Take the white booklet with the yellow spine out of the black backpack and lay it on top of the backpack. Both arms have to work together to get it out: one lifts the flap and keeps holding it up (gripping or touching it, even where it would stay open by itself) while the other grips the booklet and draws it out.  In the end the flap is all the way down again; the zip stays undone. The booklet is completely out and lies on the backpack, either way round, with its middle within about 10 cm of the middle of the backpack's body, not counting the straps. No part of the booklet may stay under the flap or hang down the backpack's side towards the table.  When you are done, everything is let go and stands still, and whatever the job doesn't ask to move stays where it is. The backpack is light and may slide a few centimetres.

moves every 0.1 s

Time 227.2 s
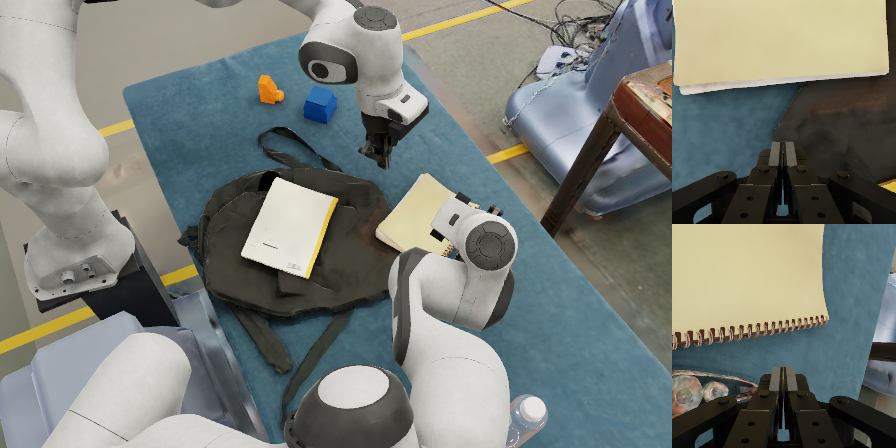C557 R574738401518581556554445563002e511647276 L529728438511599490437499422006e409627462

R511513485486497501499 L475475510500500500525
R513513484483496501499 L465467512500500500515
R512510486484496501499 L463467511501501500515
R513509486483496501499 L459467511501501499520
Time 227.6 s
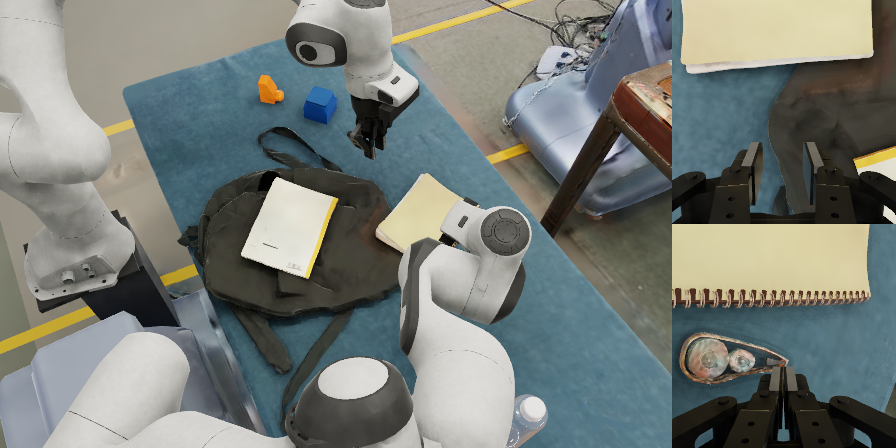C557 R577743396515589543552456573002e512647278 L522719441511599489438499421026e402623461

R513509485483496501499 L458469510501501500516
R513508485484497500499 L461473508501501500516
R512510486486497500499 L460474510502499500518
R512513486487498500499 L459474511502496499513
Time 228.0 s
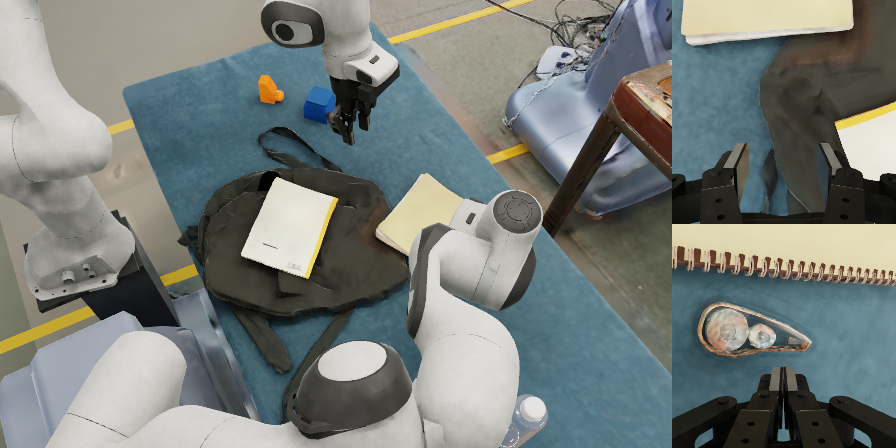C557 R580747393512594531550467580002e512647282 L514712444511599490439499421042e392618460

R510512488489498500499 L464479509502496499513
R507515491493499499499 L461480512502491499512
R504517495496500499499 L458481514503487500510
R503514496 L466486511502488500510
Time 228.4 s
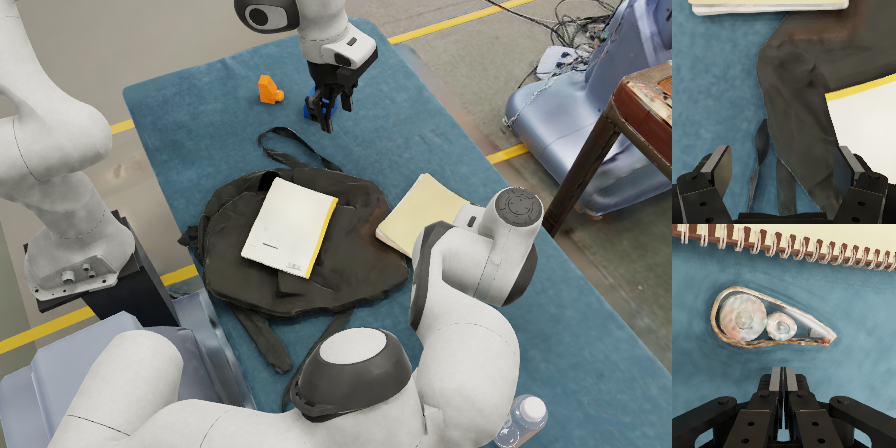C557 R581752391511597523548475584002e513648286 L503705448513599491446500416064e379614458

R501511498 L463485513503485500513
R500508500 L462485514503482500510
R501504500 L468488510503485500510
R500501500 L468487511503485499511
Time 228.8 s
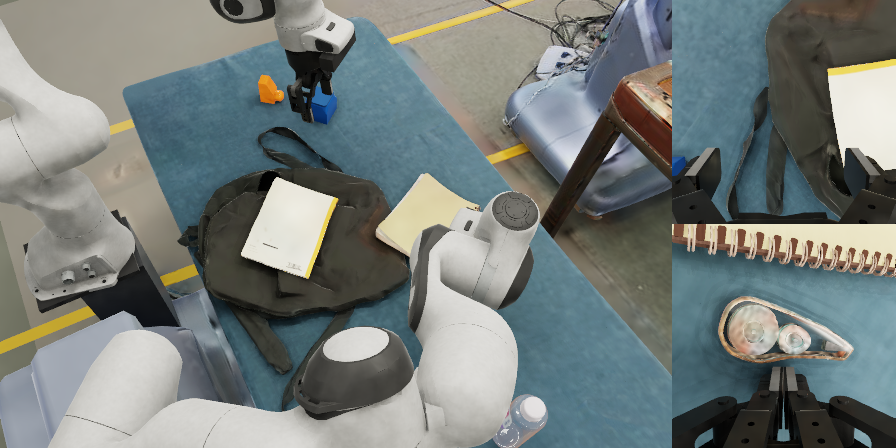C557 R579756391510597522548476584002e513650286 L494701452513599495459501409075e369612454

R499499500500501497499 L470488510503485499510
R497499501500501497499 L472488509503486499510
R496499501500501497499 L476489508503488499500
R492499502500501497499 L484492505502492499500
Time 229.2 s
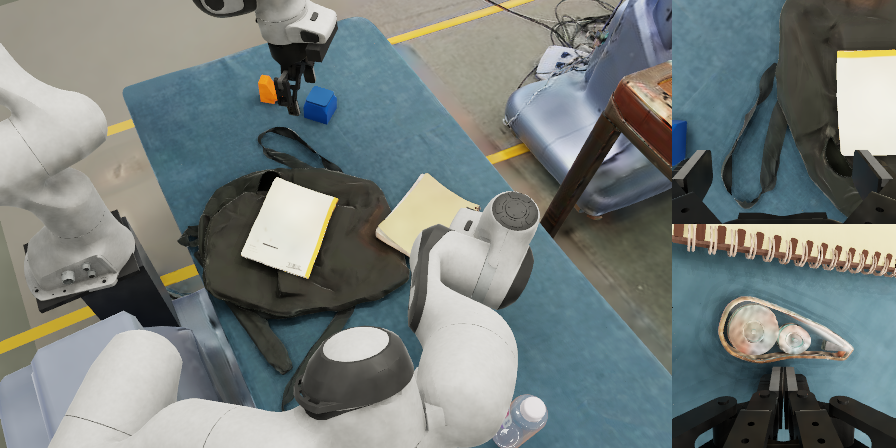C557 R579756391510597522548476584002e513650286 L487698455513599498471502404085e362611451

R488499503500501497499 L491495502501495499500
R484499503500501497499 L495496499
R482499503500502497499e497493495 L497496498
R482499501499502498499e497492495 L497496498
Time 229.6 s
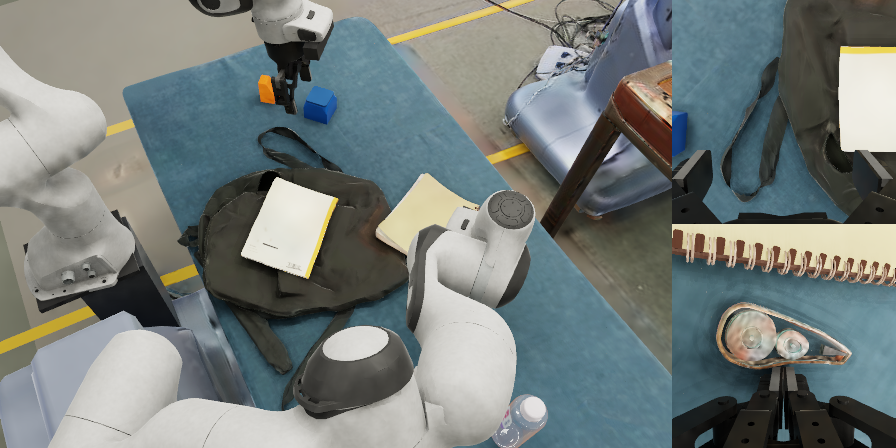C557 R578756392511597522547475585002e513650287 L486698455513599499473502404085e360610450

R480499501 L498495498
R478499500 L498496499
R479499499 L498497500
R481499498 L498498501
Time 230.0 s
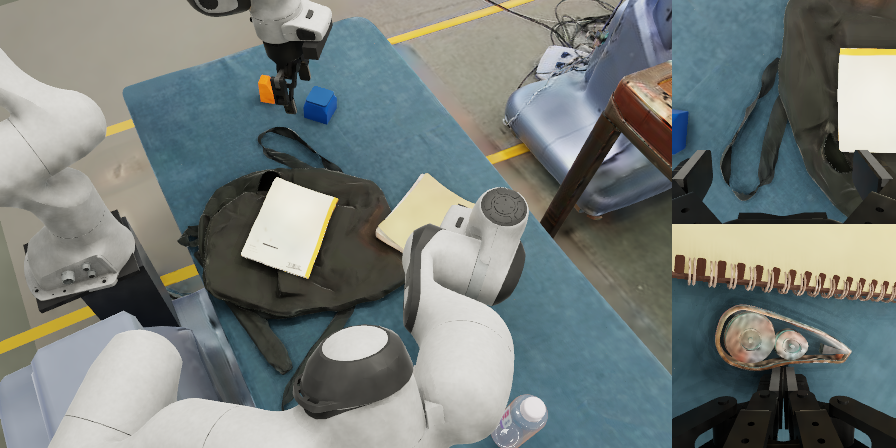C557 R576756393511597522547475585002e513649287 L485697455514599499474503404085e360610449

R483499497
R484499496
R485499496
R486499496
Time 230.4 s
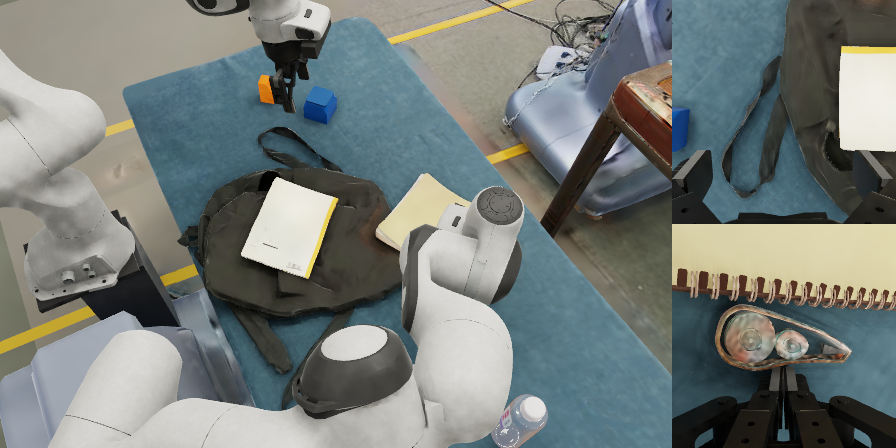C557 R575756393511597522547475585002e513649287 L485697455514599500474503403085e359610449

R487498495
R490498495
R493498495
R497498495
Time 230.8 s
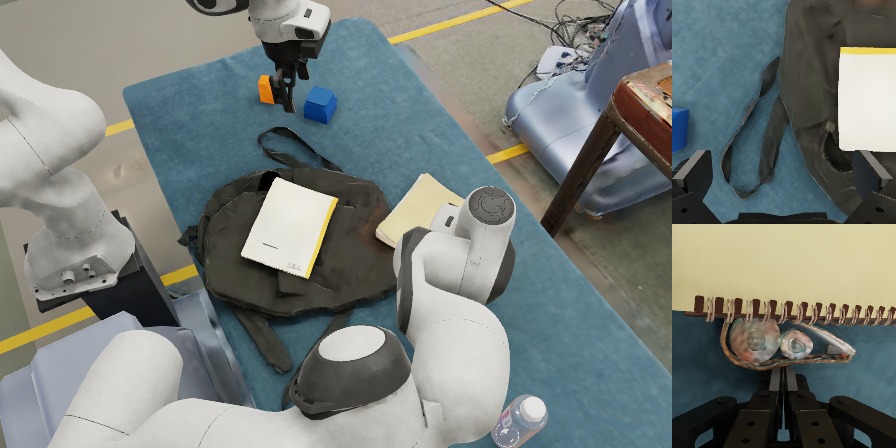C557 R572756393511597522548475584002e513648286 L485697455514599499474503403085e359610449

R500498495
R501498496
R502498496
R503498497
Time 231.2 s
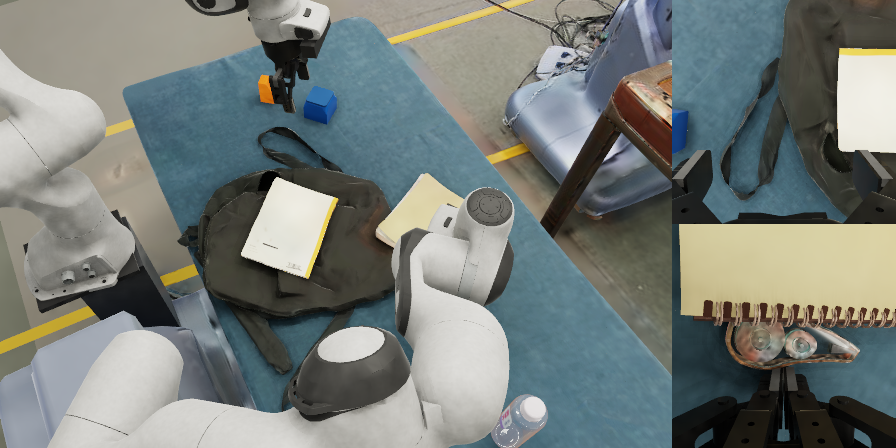C557 R571756393511597522548475584002e512647285 L485697455514599499474503403085e359611449

R503498498
R503498499
R503498499
R503498500
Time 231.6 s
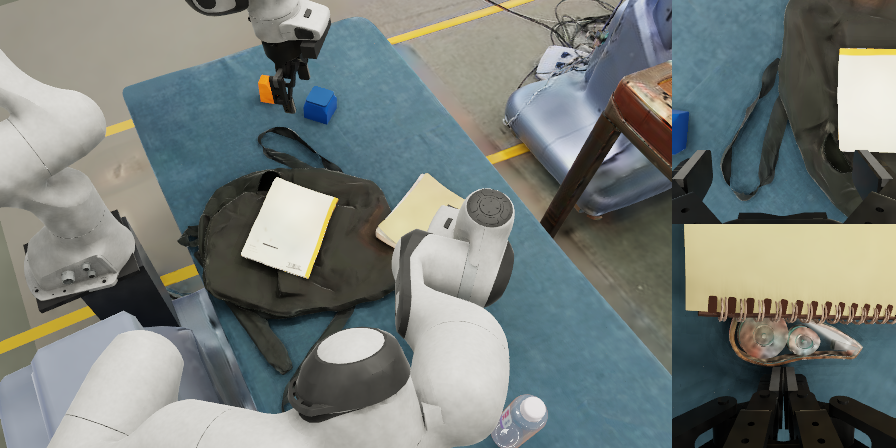C557 R572755392512597522548475584002e512647285 L485697455514599499474503404085e359611449

R502499501
R502499501
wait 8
R503497501
R506493500
R509479500
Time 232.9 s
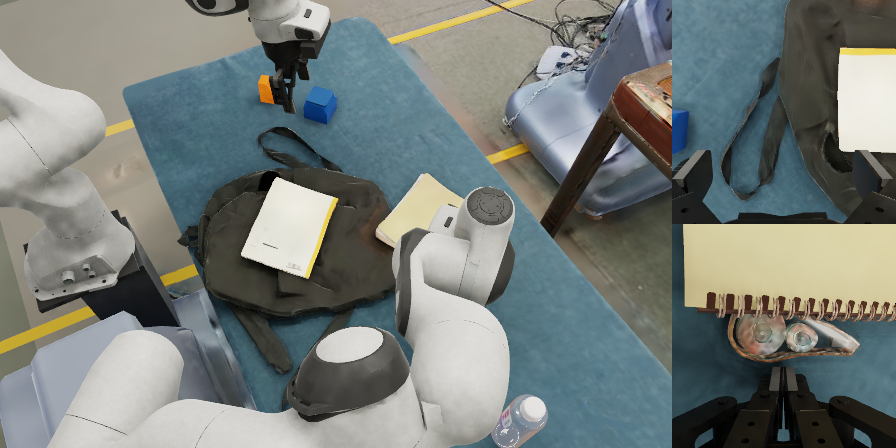C557 R572754392512597521548476584002e512646285 L485697455514599499474503403085e359611450

R511467499
R510451498501500500514
R507441496501500501505
R501437491500500502517
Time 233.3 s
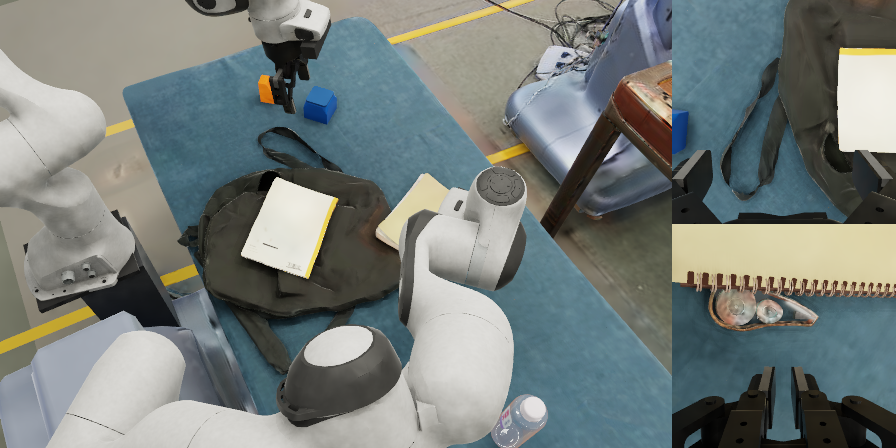C557 R576741393515597521550474583010e510642284 L485697455514599499474503404085e359611450

R494438486500499503506
R484441479499500504527e479467475
R476445474498500504518e476466472
R470448470498501504533
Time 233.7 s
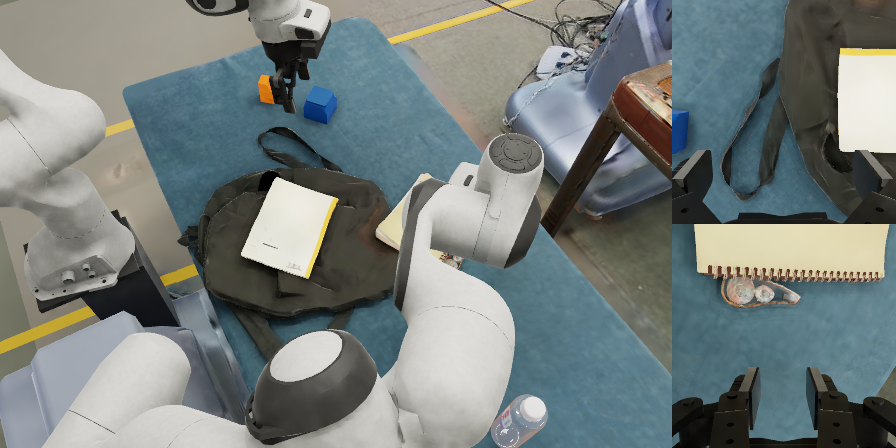C557 R575722389514597519552476582032e505633279 L485697455514599499474503403085e359611450

R468449469498502505522
R468450468498502505533
R469449468497503504522
R469448469497503504533
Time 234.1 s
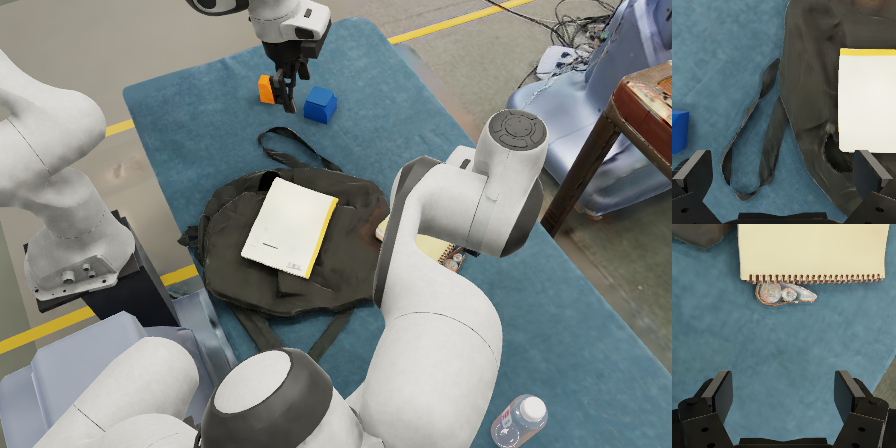C557 R568705381512598516555480581065e497624272 L485697455514599499474503403085e359611450

R470448470497503504522
R477465477498502503517
R484482485499501502506e483488489
R490497492e492495493
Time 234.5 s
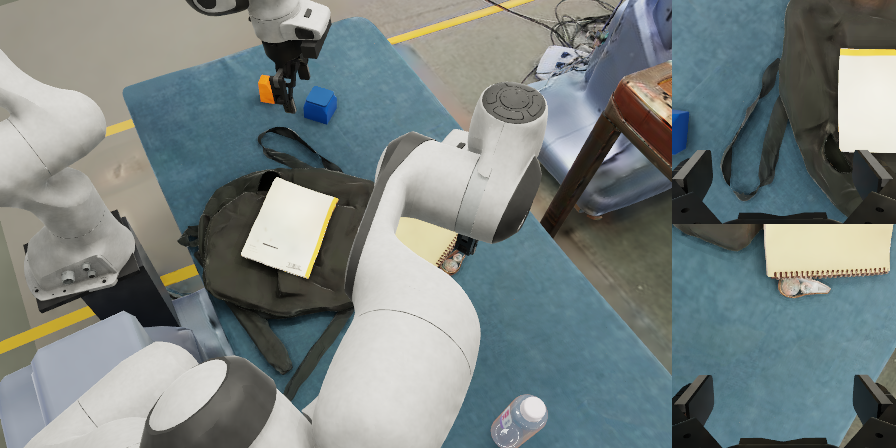C557 R563693375513598512558483580085e490617268 L485697455514599499474503404085e359611450

R491504497502499503500
R493504499502499503500
R494503499503500503500
R496502499503500503500
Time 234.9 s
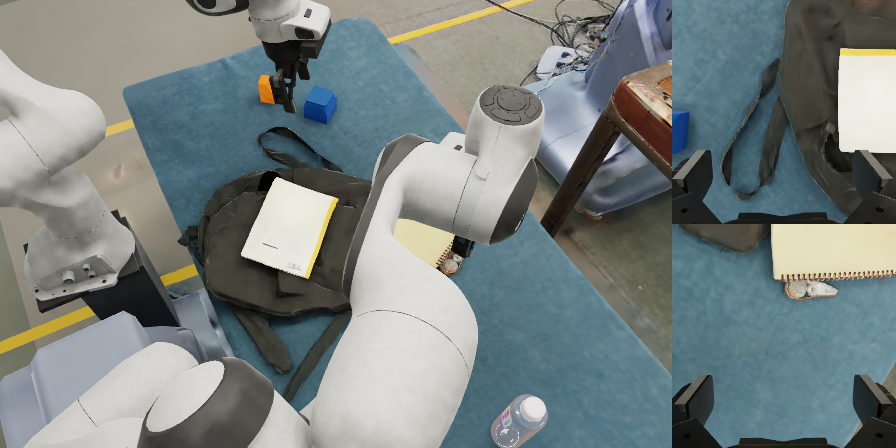C557 R562695374511599511558484580085e489617268 L485697455514599499474503404085e359611450

R497500500503499502500
R499499502503499501500
R499499503
R499499503
